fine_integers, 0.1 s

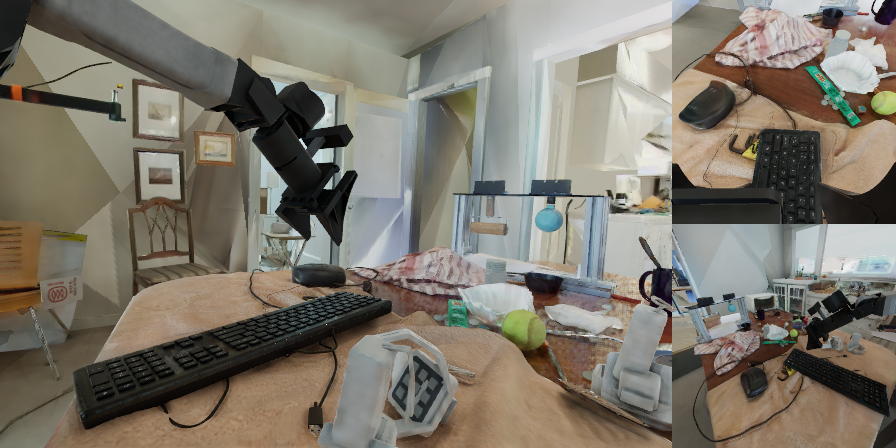R 538 42 165, 74 6 -67, 8 -100 0, 74. Camera 173 -398 231, 67 74 -8, 74 -67 4
53819,4234,16500,-28362,-1181,-12613,7367

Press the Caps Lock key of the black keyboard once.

53325,4057,17268,-28352,-1080,-12807,7335
